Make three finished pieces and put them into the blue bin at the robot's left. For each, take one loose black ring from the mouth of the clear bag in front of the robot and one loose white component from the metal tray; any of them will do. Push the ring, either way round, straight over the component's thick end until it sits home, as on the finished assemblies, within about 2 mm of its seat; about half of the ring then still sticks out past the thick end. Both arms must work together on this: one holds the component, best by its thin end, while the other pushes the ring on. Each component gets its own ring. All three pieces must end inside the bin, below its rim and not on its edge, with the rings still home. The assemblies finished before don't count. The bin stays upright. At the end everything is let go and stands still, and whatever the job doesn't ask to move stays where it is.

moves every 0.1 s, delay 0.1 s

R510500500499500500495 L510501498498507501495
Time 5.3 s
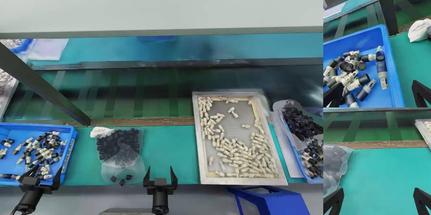C563 R497670264499538592600504500089e492656106 L374670266498538592594532489089e362654108

R519502501497500500495 L521501496496514502495
R535502501495500499490 L529502495494521504490
R525500502497499499490 L520499496496516504490
R529498504498499499490 L522498497496518504490
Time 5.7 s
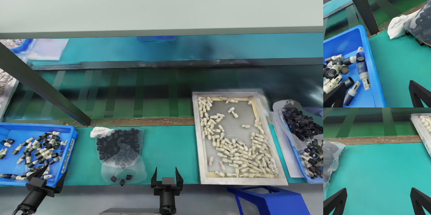C563 R509671264500543590600503498076e495657107 L384672264517545588588533466075e352653110

R516500503498498500490 L519499496496514503490
R530501502496499499490 L525499496495519504490
R523501502497500499490 L516498497497514503490
R534500503497500499490 L524499496496520504490
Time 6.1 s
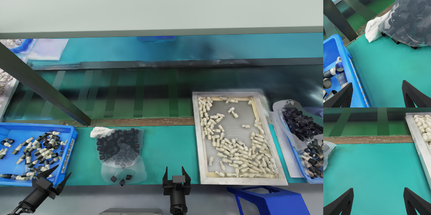C563 R515670264498545589600503500062e501657108 L391673262532551580578533448062e341651116

R520501503497499500490 L516499498497515503490
R531502503496499499490 L526500495494522504490
R545501504495500498490 L526500497494524505490
R534502503496500499490e530497508 L522500498495520505491
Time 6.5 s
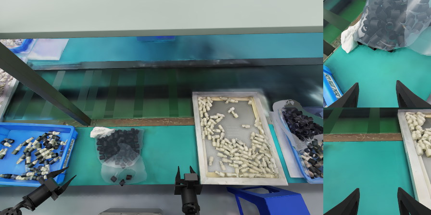C563 R526670264498549587600503501046e508657111 L402674260549558565560531426046e330648126

R536500504496500498490e534495508 L515497503498517504500
R516502502497498500490 L514499500497514503500
R531501502496499499490 L521502495495517503500
R524501502497500499493 L515498500497514503500
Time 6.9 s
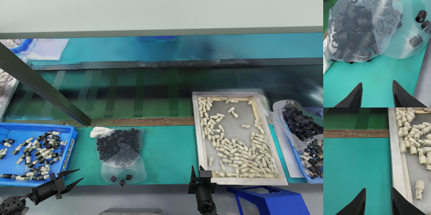C563 R538670265498553585600502501030e519656113 L410675258561565546538528412039e321645140

R534501503496500499500 L518498501497516503500
R522501503 L516498500497515503500
R529500503496499500500e531491507 L519499499496517503500
R523501502e527491504 L517498501497515503500
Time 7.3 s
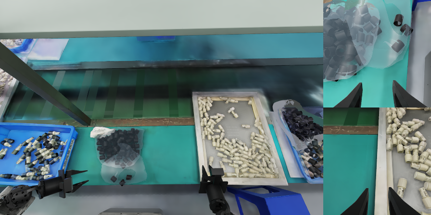C563 R549670265498557582600502501025e527654115 L418675255567570525513521403039e318644154

R530501502496500499500 L519498502497516503500
R519501502 L519497501497515502500
R521502501497499500500 L523497500497517502500
R516502501e519491501 L522497500497515502500
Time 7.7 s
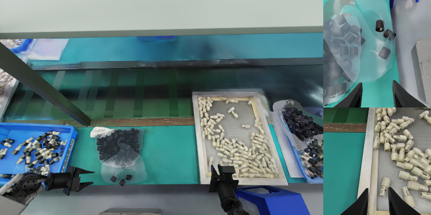C563 R558670265499560580600500501025e534651117 L424676254567574507493516402039e320644166

R519503501e523489502 L526499500496517502500
R514501501 L519499501498513501500
R515503500497500499500 L522500501497515502500
R510504500 L516499499497512502500
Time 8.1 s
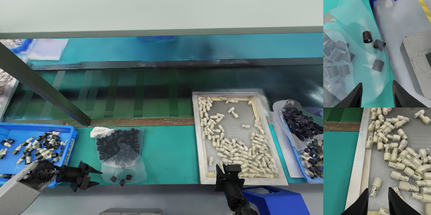C563 R564670266499561579600500501025e541648117 L431677253564576489471510405039e325644179

R512505501e517491502 L517503500497512502500
R514505501498499500500e520488501 L516504501498513501500
R518507500 L514509498497513501500
R515510499497500499500 L513507500497511501500
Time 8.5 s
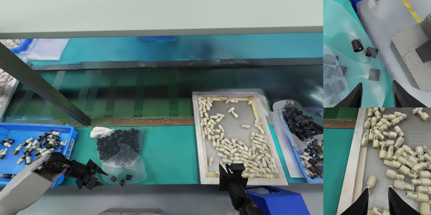C563 R568672266499563578600500501025e545646118 L436680252558577474454504411039e330645188

R510510500 L509506500498508501500
R508509500e513492501 L508506501498507500500
R506506501499499500500e514490500 L506505499499506500500e501494514
R505505500 L505504498499504500500e498492514
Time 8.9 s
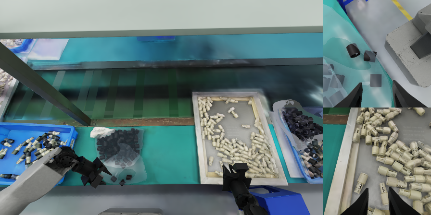C563 R572675266499564576600500501025e549644118 L439684252553577464444500417039e334645194

R504503500 L502500500
R501503500 L498498503
R500503500
R500502500 L501500498
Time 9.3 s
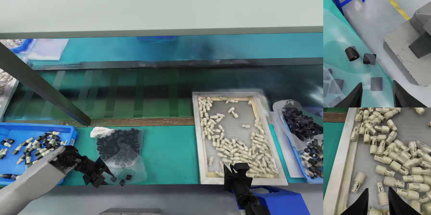C563 R573675266499565576600499501025e551642118 L440683252552577463442500418039e334643196

L501500498
hold
hold
R494506503493505501500 L500506500
R487511505487509502500 L500512500
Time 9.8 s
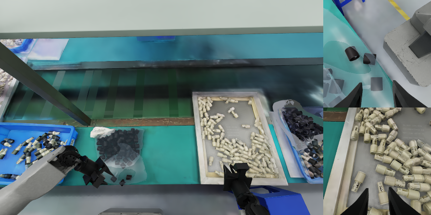C563 R573678265501569573600499499025e551643120 L440683252553577464442501418039e334643196

R477513511482512504500 L499515500499499500500
R473512514481514505500e548474537 L499516498
R481512510479512502500e566457539 L500512498e498498501
R491513506478513500500e559460543 L502509499500499500500e497497503
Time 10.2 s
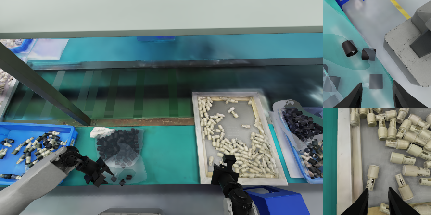C563 R564684268505581558599505484025e555642129 L439689252553577464443500418039e334644195

R491514505479512501500e545469543 L500506500
R492516502480511501500e532478540 L497504504
R497513501484509500500e522484533 L497502503
R500507503489506500500e515489526
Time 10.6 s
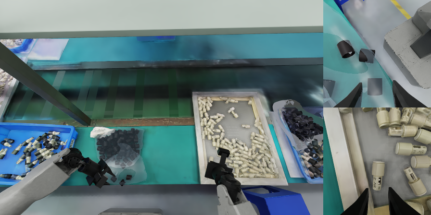C563 R561689268509591541596503473025e566635138 L440691252553577464443500418039e334643195

R503500506495503500500
R504499505498503499500
R501500502e510490507
R497501501e510489504
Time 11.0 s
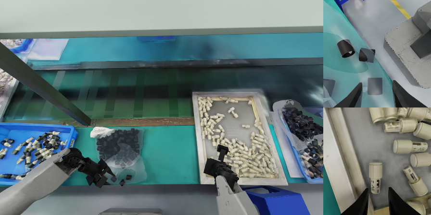C563 R560691269511594533594500467025e569633144 L440691252553577464444500417039e334643195

R502498500
R506494502
R502499500
R501499500
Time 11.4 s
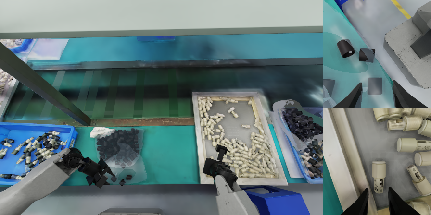C563 R560691269511594533595500467025e571631145 L439691252553577464444500417039e334643195

hold
R500502500503499499500 L500502501
R500505500507499498500 L500503502
R499507499507500498500e517479494 L501504502
R498507496505500498500e521474497 L502504502
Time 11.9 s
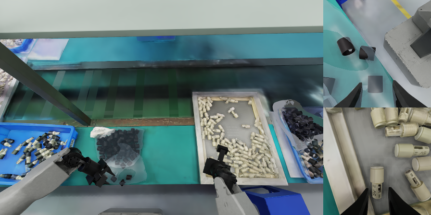C563 R561693270514591539594500467025e573629143 L439692252553577464444500417039e334643195

R501501498504498498500e520474501 L502504501
R506496502503499498500 L503503500
R503499501 L504501499
Re503496501 L503500499
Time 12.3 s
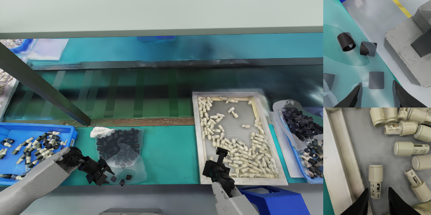C563 R562693270515589542595499468025e578623143 L438693253553577464444500417039e334643196

R498501500e503496501 L503500499
L503500499
L503500499
L501501499
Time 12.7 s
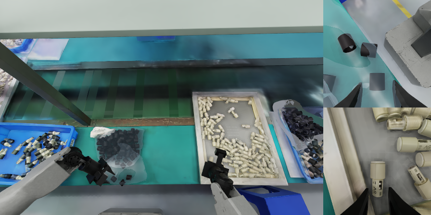C563 R561694269514590542595500468025e578622143 L439693253553577464444500417039e334643196

hold
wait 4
R500501502 L501502499
R501502504 L502504498
R501503504 L502505497
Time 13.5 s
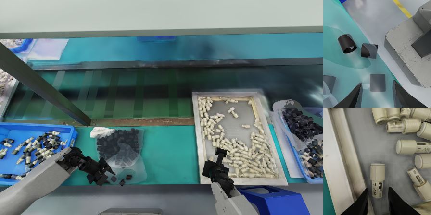C563 R561693270514589543595500468025e578622144 L439693253553577464444500417039e334644196

R502505502e506491507 L503506497
R501507500e508490506 L502507498
R502505500 L501508498
R505503501 L500506498
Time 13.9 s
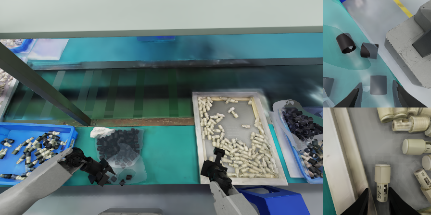C563 R560696270514589543595500469025e580620145 L440695253553577464444500417039e335644195

R501503500 L500505499
R500503500500501500495 L501503499499500500495
R499502499500501500495e503496502 L501502499500500500495
R499502499500500500490e503496502 L501500498500500500490
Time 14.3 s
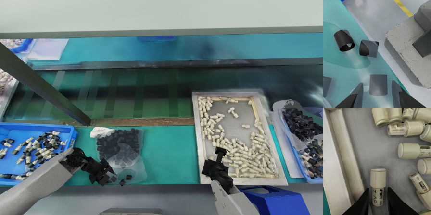C563 R561696271514589543595501468022e580620146 L440697253553577464444500417035e335644195

R501501499500499499490 L501500498500500500490
R501501499500500499492 L500501498499500500490
R499502498500500500493 L500501498499500500490
R499502499500500500495 L500500498500500500490
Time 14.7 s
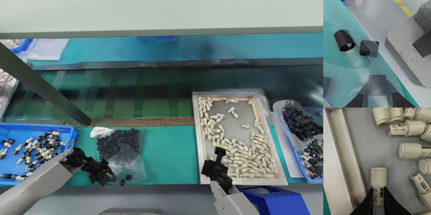C563 R561696271514589543595500468013e581619146 L440697253553577465444500417022e335644195

R500501500500500500495 L501500499500500500490
R500500500500500500505 L500501499499500500495
L500501499500500500495
L500500499500501500495
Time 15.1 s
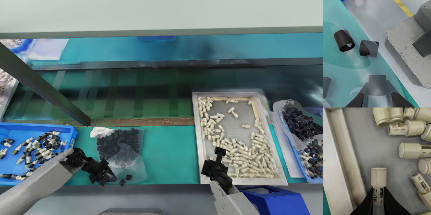C563 R561696271514589543595500468013e581619146 L440697253553577465444500417022e335644195

L500500499500500500505
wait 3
R498485500500498501500 L500489500
R496471500500495502500 L501478500
R485463498499482507500 L512463510507501498500
R475460498500472511500 L520456522514501497500
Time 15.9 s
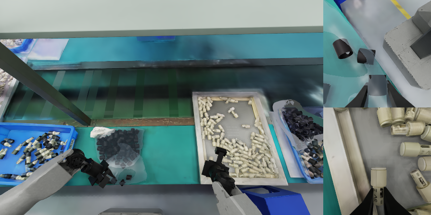C563 R557689271504590544597507477013e585612147 L442692251553577464443501418022e336644197

R465471494499467512500e528439515 L534459535517500495500
R457482492499465512500e520452519 L543467539517500495500
R449488492498463514500e510474521 L551476539517501494500
R446487497500463515500e501496522 L552481536516502495500
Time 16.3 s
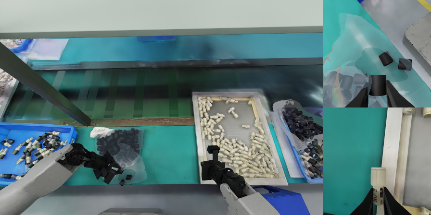C563 R545682268475588540597521513013e591598150 L454680263557580481444521420022e341643202

R444485501501462516500 L548483536515501495500
R442487500501461517500e491520529 L546483535514501496500
R437488498500460518500e487526534 L539484529512501496500
R432488496500457519500e482531540 L533486525510501497500
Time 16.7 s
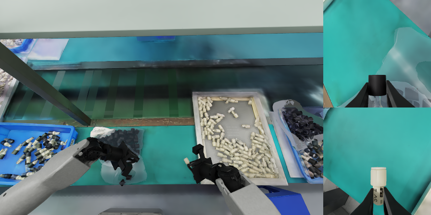C563 R529680267449582527582535546013e591599156 L471676275561579495444539427022e353644210

R435487499500459518500e480532542 L527489517508500497500
R436486501500461517500e478533545 L522493512506500498500
R441486504500466514500e478531543 L520494505504500499500
R446487507500471511500e478528541 L518496503
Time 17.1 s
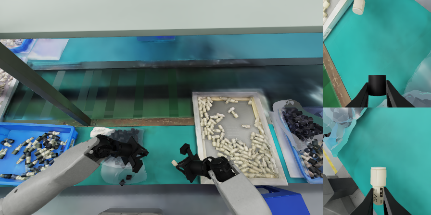C563 R514679265432573507557547568013e587607165 L482674280564577502445547431022e361644214

R454487510501479508500e481523536 L515496501
R463487514501486505500e484518530 L512496500502500499500
R475489515502494503500e489511521 L508497500
R487492513 L506498500
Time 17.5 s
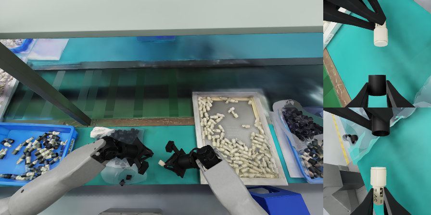C563 R499676268426567493539550578013e582613173 L487674279564577503445549432022e365644214

R498497505 L504497501
R501499502 L503496502
L501497503
L500497503
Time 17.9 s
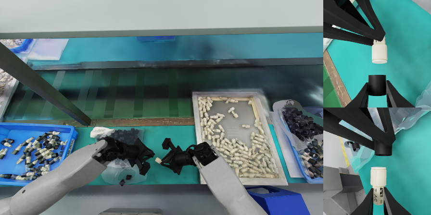C563 R499675269426567494539550578013e581614175 L488674279564577503445549432022e365644214

L500497503
L500497503
L500498502
hold
L502499498
L504499495
L505500494
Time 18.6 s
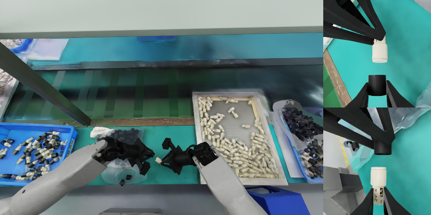C563 R499675269426568494539550577013e581614175 L488674279564577504446549432022e365644214

L505500493
L504500493
L503501494
L502501497
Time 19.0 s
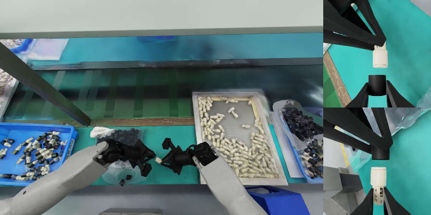C563 R499675269426568494539550577013e581614175 L489673278564577504445549432022e366645214

L501501498
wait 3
L498501499
L497501500
L497502500
L499501499
L499502499
L500501499
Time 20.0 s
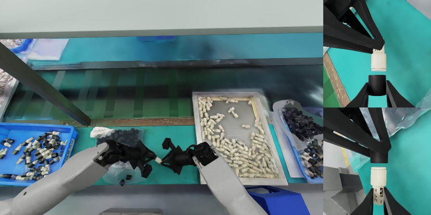C563 R499675269426568494539550577013e581614175 L490674277564577504445549432022e366645213

L500502499
L500501499
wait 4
L501502499
L502502499
L503503498
L504502497
L508503494499501499500
L511504492498501498500
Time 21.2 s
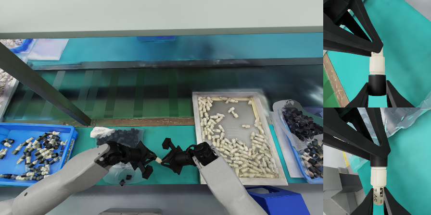C563 R499675269427568494540549577013e581614175 L491674276564576504446550432022e367645213

L511504492498501498500
L511504492498502498500
L510503491498502498500
R498499501 L509503490498502498500
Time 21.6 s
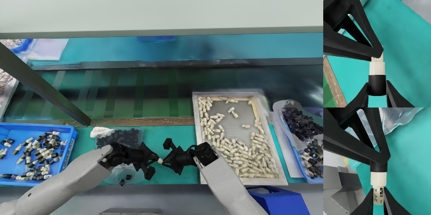C563 R501676269428569494541549577013e581613175 L493676275566575504446550432022e368646212

R498498501 L508503490498502498500
R497497501 L508502490498502498500
R498498501 L506502492
R498498501 L505502492
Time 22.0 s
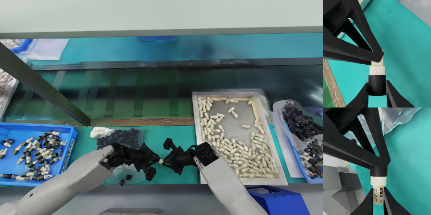C563 R501677269428569494541550577013e581613175 L494676274567574503447551432022e369647212

R498498501 L505501492
R499498501 L505501492
R498498501 L505501492
R499498501 L504501492
R499498501 L504501492
R498498501 L504502493
R499498501 L498498498500500503500
R499498501 L491495504502499505500
R499498501500499500516 L492495503502500504500
R501499501500500500516 L496497502
R502502500500500499511 L497499501
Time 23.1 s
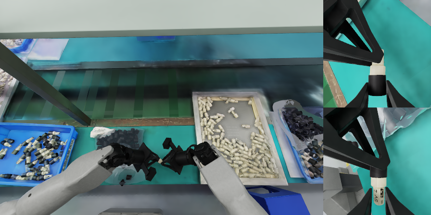C563 R499674270426567495540549577026e581613175 L494675274565576504446550432022e368646213

R503506497 L497500502
R503505497 L496499504
R503504498 L496500504
R510505493 L484498509
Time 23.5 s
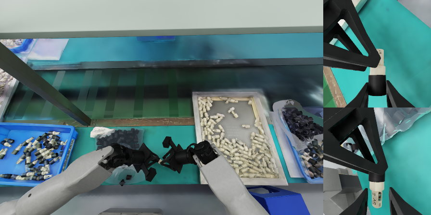C563 R499674270426567495540549578027e581613175 L493675274564577504445549432022e367646213

R518506489 L472495515
R535507492501498495500 L449495513498496501500
R547507498503497491500 L432497508496494502500
R554505509506496488500 L424499499495493502500
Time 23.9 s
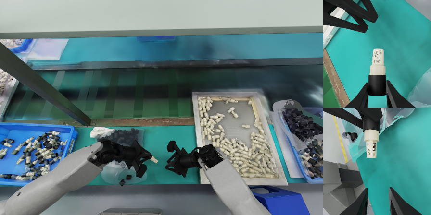C563 R509678266430572493539546580027e584609173 L478671278565576504447548430022e357644210

R557503513506496487500 L423505494494493502500
R557502516507496487500 L425505491493493502500
R555502515507495488500 L426503491494494502500
R555504513506495487500 L425501494495493502500
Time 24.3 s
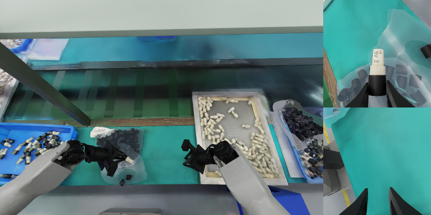C563 R531680271445583496540531586027e587603173 L450672275563578503453541422022e336641201

R554504513506495487500 L424501494494493502500e453486468
R553502513506495488500 L424503492494494502500e455484467
R553502513506496488500 L427504491494494502500
R548502511505496489500 L427504490494494502500
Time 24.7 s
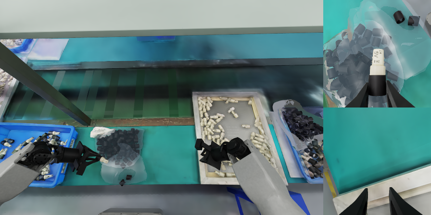C563 R552683275460592500538517591027e588599174 L421671273562578502460534415022e318634189

R542503510505496490500 L426502491494493502500
R532504509504497492500 L424501494494493503500
R525505507503498494500 L425503493494494503500
R520506506503498495500 L426504494494494502500
